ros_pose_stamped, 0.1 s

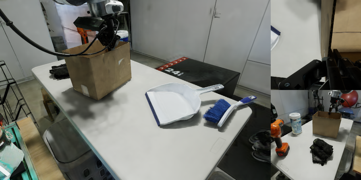R 535 -1 203, 17 5 -98, -18 98 2, 7. Camera 144 -595 438, 56 63 -54, 73 -68 -3
pose: {position: {x: 0.5346, y: -0.0015, z: 0.2032}, orientation: {x: -0.090, y: 0.992, z: 0.017, w: 0.089}}
gripper: {position: 0.0067}

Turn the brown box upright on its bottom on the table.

pose: {position: {x: 0.5288, y: 0.0027, z: 0.1981}, orientation: {x: -0.093, y: 0.991, z: 0.024, w: 0.089}}
gripper: {position: 0.0359}
